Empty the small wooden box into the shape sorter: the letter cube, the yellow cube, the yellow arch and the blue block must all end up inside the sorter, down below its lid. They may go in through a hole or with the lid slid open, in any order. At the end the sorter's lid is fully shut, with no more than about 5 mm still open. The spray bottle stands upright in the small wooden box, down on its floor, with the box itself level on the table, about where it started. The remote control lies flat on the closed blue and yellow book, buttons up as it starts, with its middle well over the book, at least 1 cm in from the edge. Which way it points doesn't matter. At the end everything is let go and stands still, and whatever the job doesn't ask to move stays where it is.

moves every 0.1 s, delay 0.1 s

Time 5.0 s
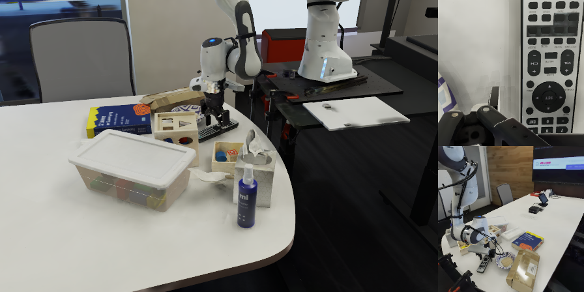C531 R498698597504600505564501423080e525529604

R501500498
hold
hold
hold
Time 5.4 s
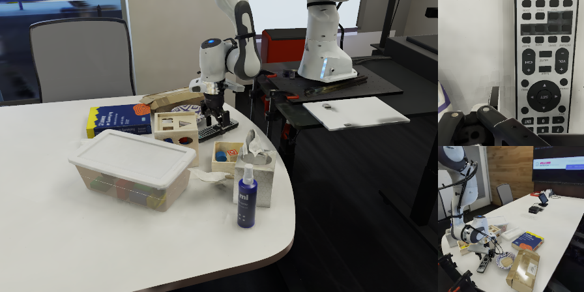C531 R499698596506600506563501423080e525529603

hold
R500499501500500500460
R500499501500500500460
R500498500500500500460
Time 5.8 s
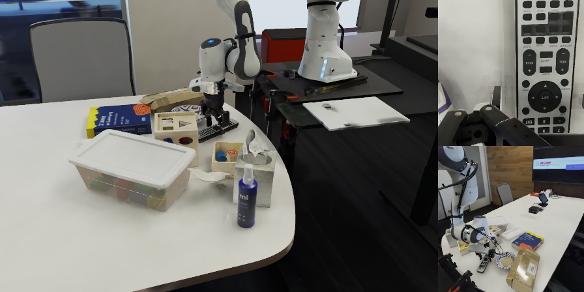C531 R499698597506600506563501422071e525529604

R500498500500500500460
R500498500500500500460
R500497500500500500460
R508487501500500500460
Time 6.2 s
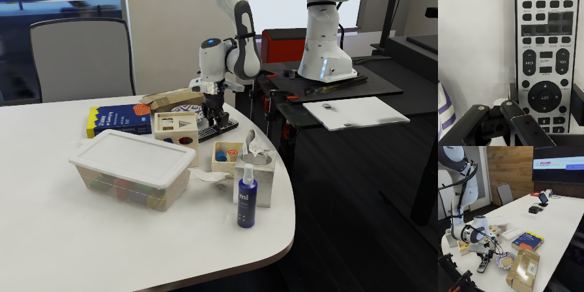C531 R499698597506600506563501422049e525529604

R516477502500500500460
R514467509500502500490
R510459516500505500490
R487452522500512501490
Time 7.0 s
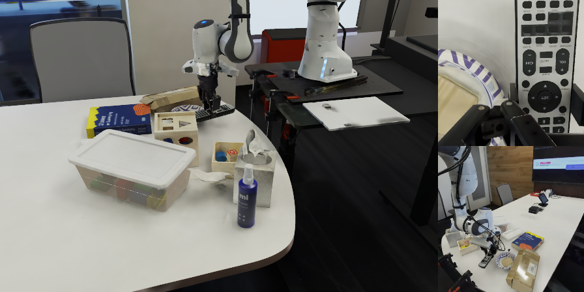C531 R490682605507600505545501411049e531516613

R420468508499540500490
R420477504500542500490
R420483502500542500490
R415490503501542500490
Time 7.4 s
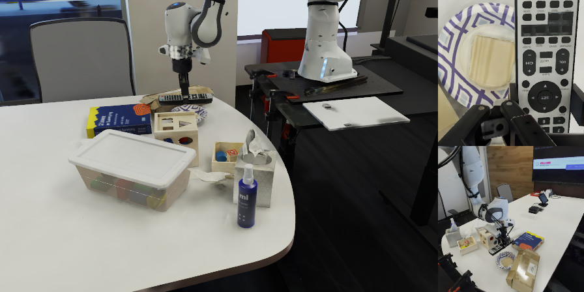C531 R467670609508600500505500400049e532514618

R410496506501542500490
R404503507502540500490
R400508506502537500490
R402517504503528500490
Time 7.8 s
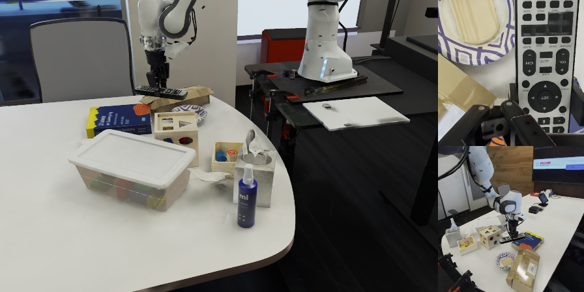C531 R443665610507600495463498407049e527522618

R404525503503520500490
R418537501503511500490
R430546501503506501490
R449552500503502501490
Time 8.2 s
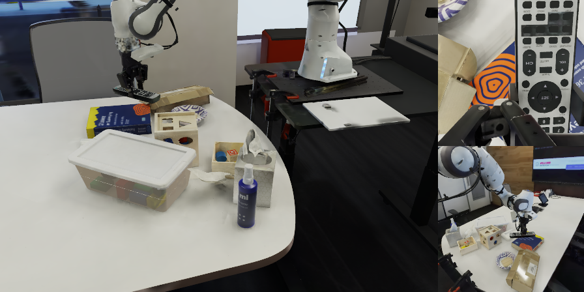C531 R421668611508599494444499417049e518540618

R465555501503501501490
R479547502503500501490
R487538502503500502490
R490522502503500502490
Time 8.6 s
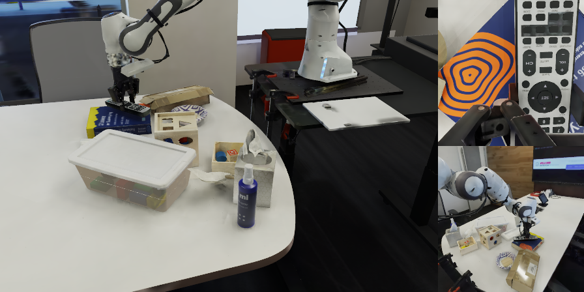C531 R413682611509599494443500418049e514559618

R490510502502500502490
R489503502502500502490
R491502502502500502490
R493503502
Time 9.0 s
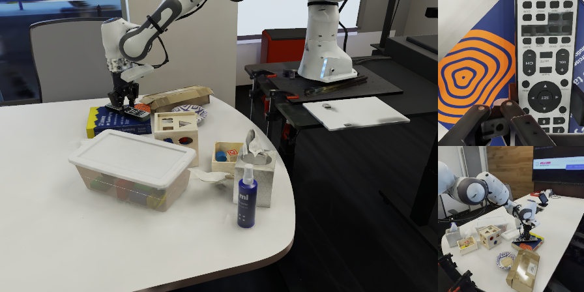C531 R412686611508600494443499418049e514564618

R495504502
R496504502
R497503501
R498501500
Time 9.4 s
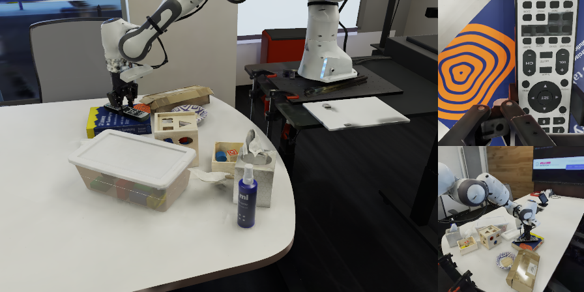C531 R411686611507600494443499418049e514565618

hold
hold
hold
hold
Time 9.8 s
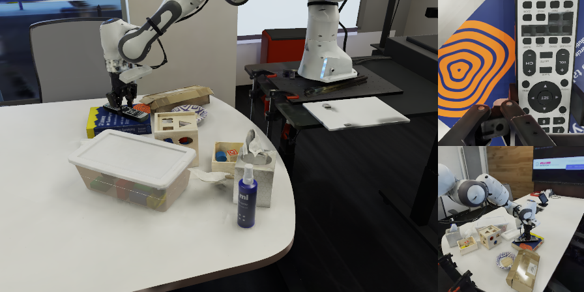C531 R410686611507600496443500418049e514566617

hold
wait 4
R502500501500500500520
R502500501500500500520
R502500501500500500520
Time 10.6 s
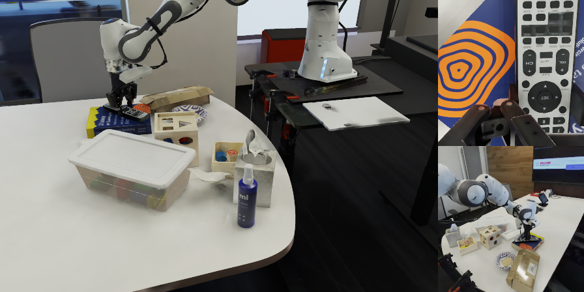C531 R410686611507600496443500418053e514566617

R501499500500500500513
R501487501
R500474501
R504463496500499500460
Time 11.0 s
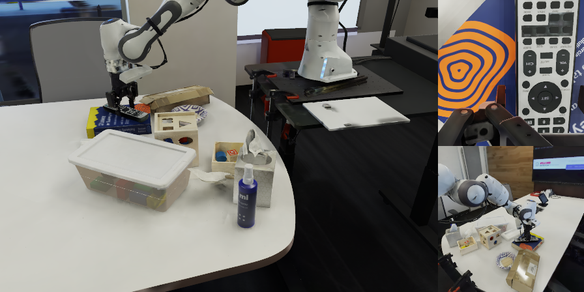C531 R410686611506600496443500418070e514565617

R510455491500497500460
R526454474500493499460
R539455459501488500460
R551458444501482501460
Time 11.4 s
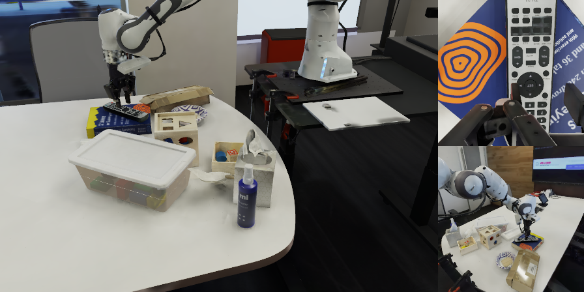C531 R411676608506600496444499417041e515556615

R560460437501477501464
R566463435501473502474
R568464436502470502484
R568466437502469503493
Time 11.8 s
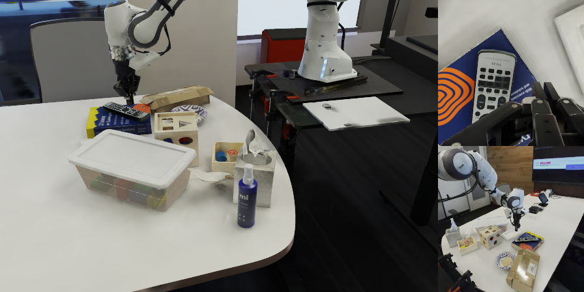C531 R423666588505600497460499408003e521539607

R567467438502468503500
R566468437501469504500
R564469438501470504500
R561471440501473504500
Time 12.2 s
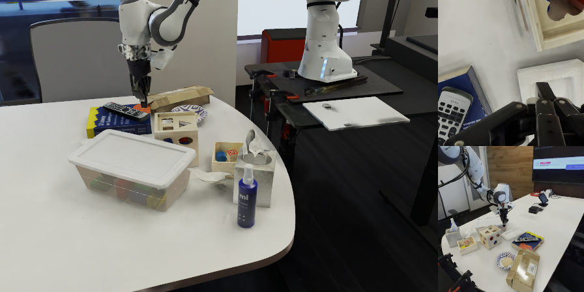C531 R440659567504600499486499401000e529525600

R558473443501476504500
R547477454501481503500
R538481464501485503500
R523486481500489503500
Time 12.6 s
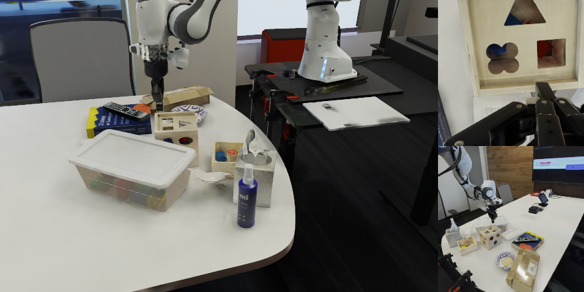C531 R455653549503600500504500400000e537517595

R513491493500493503500
R507494499500494503500
R504495501500495503500
R503495500500495503500
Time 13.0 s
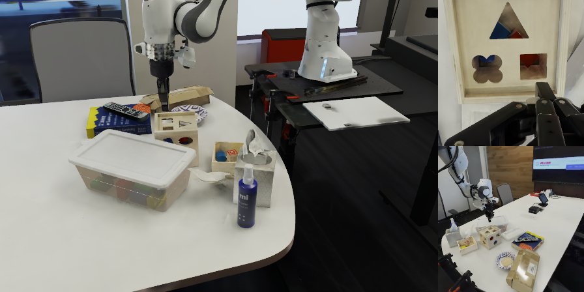C531 R458651546503600500508499400000e540515594

R503494500501495503500
R504495499500496502500
R504496499500497501500
R502497499
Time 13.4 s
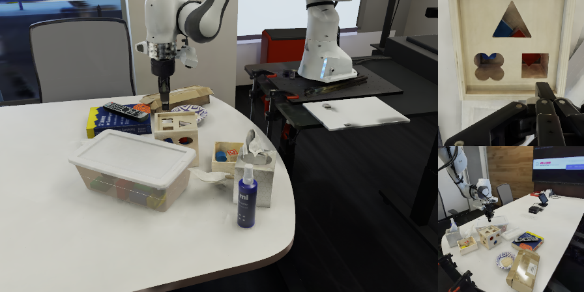C531 R459650546501600501511500401000e540514594

hold
hold
R499502500
R499502499
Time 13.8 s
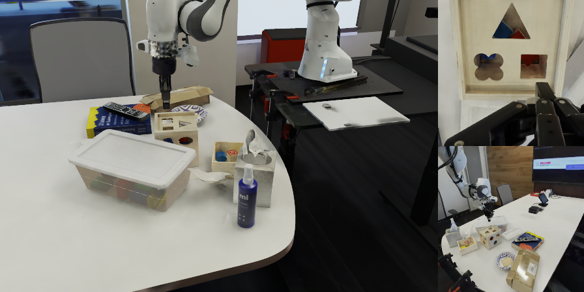C531 R459649546500600500512500401000e541513595

R499502499
R499502499
R499502499
R499502499
R499502499
R499502499
R498516498
R498531497
R497543497
R495549496
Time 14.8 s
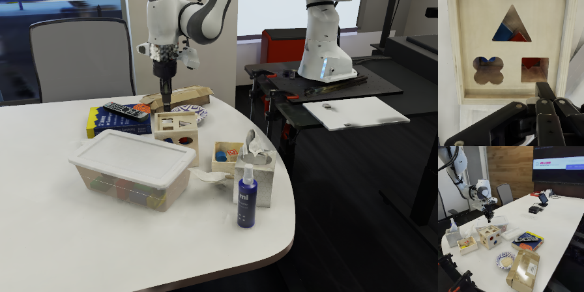C531 R460653546501600500512500401000e539515594

R493544496
R491538495
R493529496
R495523497
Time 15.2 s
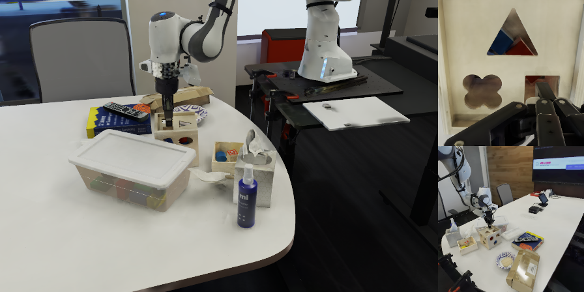C531 R461666546501600500512500401000e535522592

R508514499
R520507501
R532502502
R542499504
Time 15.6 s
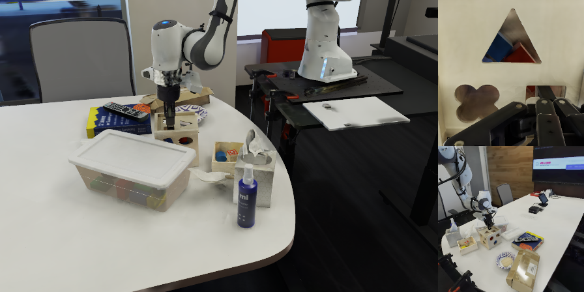C531 R462672546501600499513499401000e534525591

R546495506
R545492507
R533490507
R522490507
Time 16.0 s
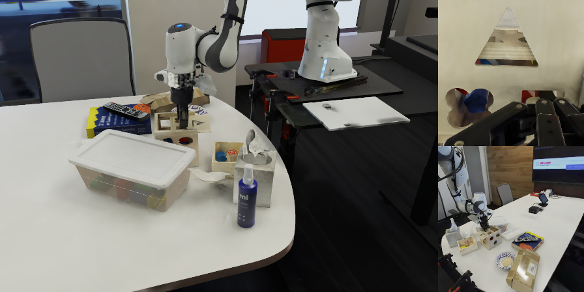C531 R473673546501600499515499401000e536522590

R512491506
R507492505
R505493504
R504494503
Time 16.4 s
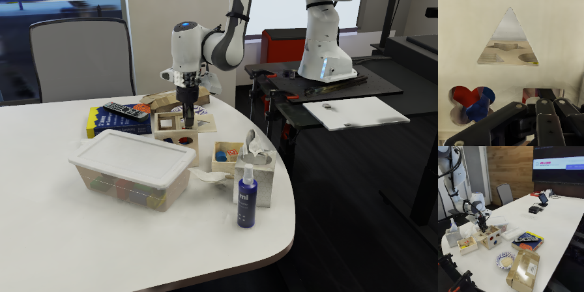C531 R476672547501600499514499401000e538519590

R503494503
R502496503
R500497503
R499499502
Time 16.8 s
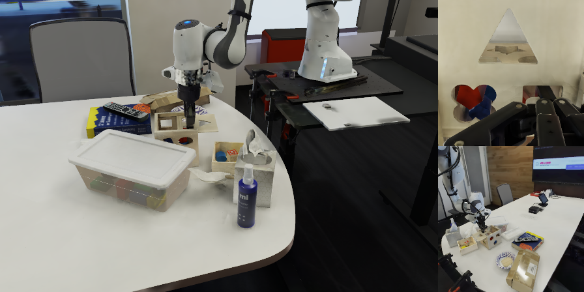C531 R477671547501600500513500401000e539518590

hold
R499502500
R499502500
hold
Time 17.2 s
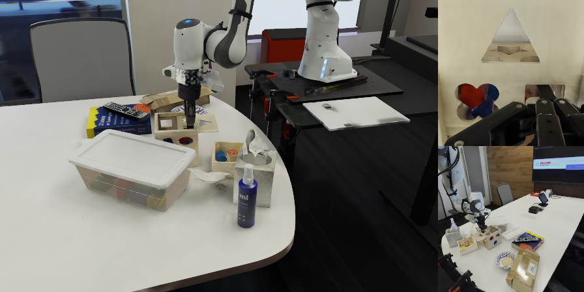C531 R478670548500600500512500401000e540517590

R499501499
R499501499
R499501499
R499501499
R499501499
R497488499
R496475499
R503467497500499500540
R513461496500498499540
R538466492501495500540
R561472487501492500536
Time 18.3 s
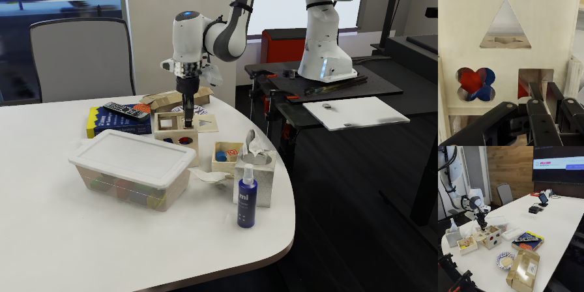C531 R477664546499600500513500401017e543513591

R581486483501488501526
R591495480500486502517
R583511483499487503508
R572523488499488503500
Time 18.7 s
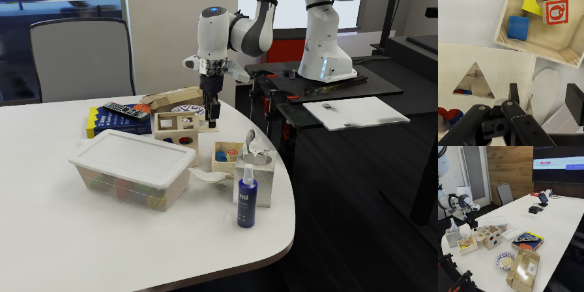C531 R498661539498600501525501403049e552507589

R546530495500492502500
R525534500500494502500
R507526501500497501500
R498517502
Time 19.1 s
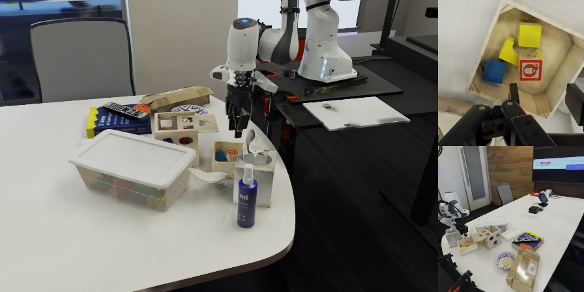C531 R514668536496600501534502406049e556508583

R495509501
R494503498
R495502496
R496502496
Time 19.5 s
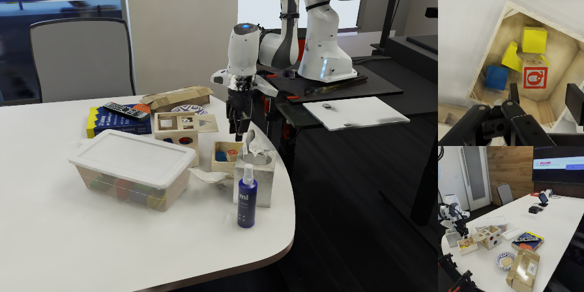C531 R514671537496600501535502406049e555510581

R497502498
R498503499
R499502500
hold
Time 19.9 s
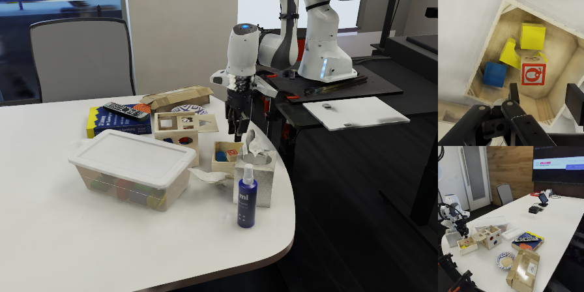C531 R514671537495600500535502406049e555510581

hold
hold
hold
R497514498
R495528497500501500500
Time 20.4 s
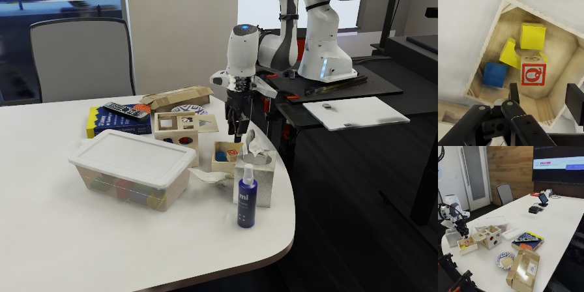C531 R514671536495600500535502406049e555511580

R494539497
R495546498
R498542499
R499536500
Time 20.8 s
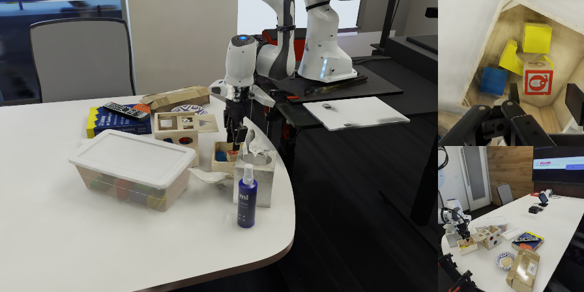C531 R513681537496600500535502406049e551518576

R500522499
R499511498
R499503497
R499499497
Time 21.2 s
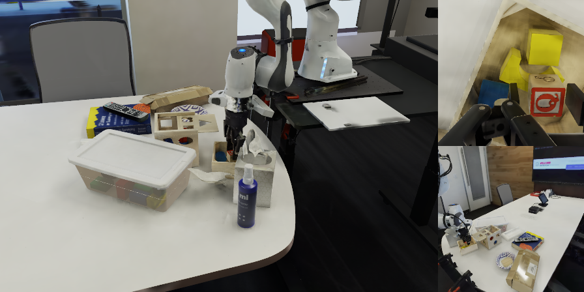C531 R513688537496600500535502406049e548524573

R500498498
R501499499
hold
hold
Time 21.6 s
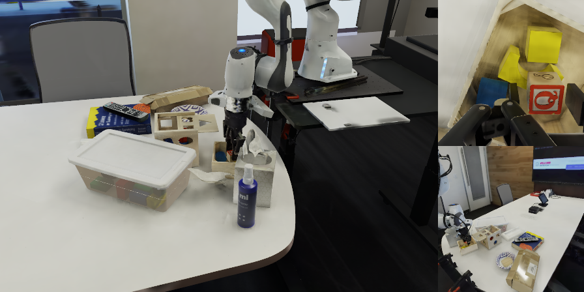C531 R512688537496600500535502406049e548524573

hold
hold
hold
hold
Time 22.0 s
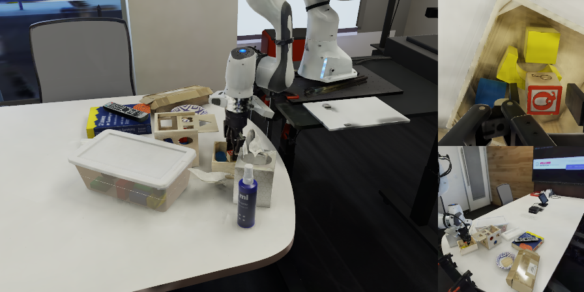C531 R512688536495600500534502406049e549524572

hold
hold
R500499500500501500460
R500499500500501500460
R500498500500500500460
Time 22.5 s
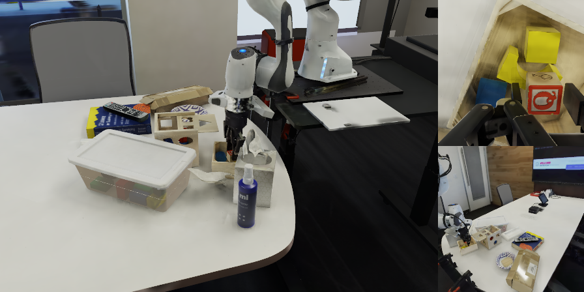C531 R512688537495600500534502406040e549524572

R501498500500500500465
R506485503500500500471
R512471506500500500471
R515450516500501500471
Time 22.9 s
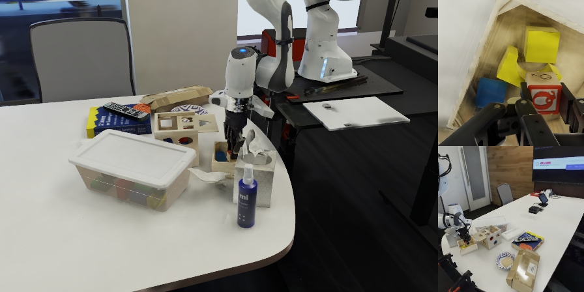C531 R513687536495600500534502406029e550523573

R516431526500503499490
R500422534501505498490
R485419540501507497490
R459427540501509496490
